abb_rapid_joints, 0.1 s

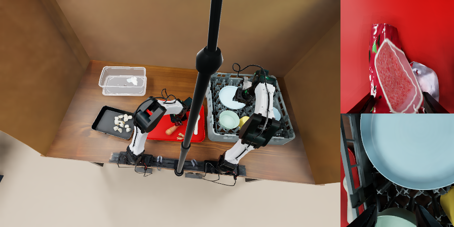R joints -16 101 95 -73 -14 -9, 364 -310 210, 25 19 -95, -8 -97 -22, 36. L joints -40 114 68 -39 -11 -57, 295 28 21, 20 6 -98, 29 -96 0, 41. Camera -178 43 992, 47 3 -88, 9 -100 1
T_ROB_R: MoveAbsJ [-16.3,101.0,95.2,-72.7,-13.7,-8.9], vmax, fine, tool0;
T_ROB_R: g_MoveTo 36.0;
T_ROB_L: MoveAbsJ [-40.2,113.7,68.4,-38.9,-10.6,-56.8], vmax, fine, tool0;
T_ROB_L: g_MoveTo 41.1;

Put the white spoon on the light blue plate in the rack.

T_ROB_R: MoveAbsJ [-1.7,92.6,85.2,-71.5,-2.8,5.7], vmax, fine, tool0;
T_ROB_R: g_MoveTo 36.5;
T_ROB_L: MoveAbsJ [-39.9,106.4,71.4,-45.9,-11.0,-56.4], vmax, fine, tool0;
T_ROB_L: g_MoveTo 0.0;
